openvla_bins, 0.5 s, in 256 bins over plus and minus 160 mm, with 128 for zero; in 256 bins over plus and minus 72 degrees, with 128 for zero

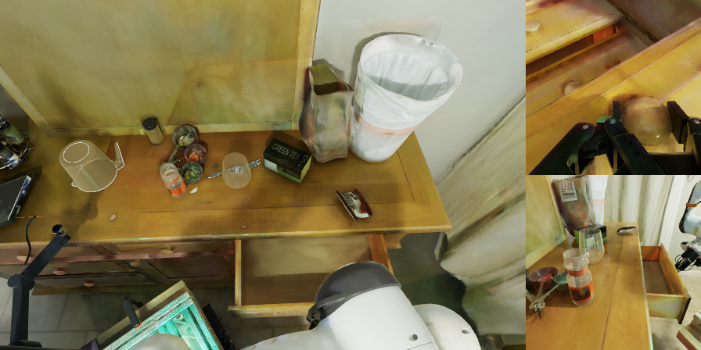R 164 441 914, -48 -19 86, -81 -27 -52, 46. Camera 820, -1 -52 -85

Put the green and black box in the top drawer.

144 131 95 127 129 130 254
